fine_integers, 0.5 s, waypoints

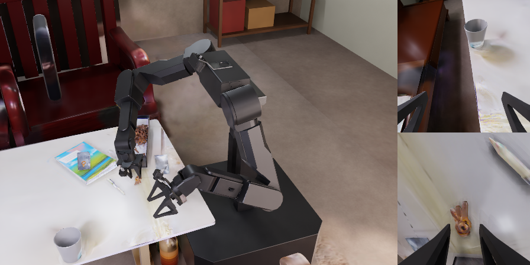R 468 -66 30, -17 10 -98, 87 -46 -19, 38. L 465 299 183, 85 7 -53, -1 -99 -15, 99. Base. Camera 652 1352 1214, -26 -78 -56, -95 32 0
46830,-6558,2980,-25465,-15289,1398,3751,46544,29922,18307,-26385,1268,-14536,9893,0,0,0

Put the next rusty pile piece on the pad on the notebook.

47115,-6503,2202,-25530,-15072,1324,3236,46546,29909,18301,-26378,1272,-14557,9892,-1,0,1
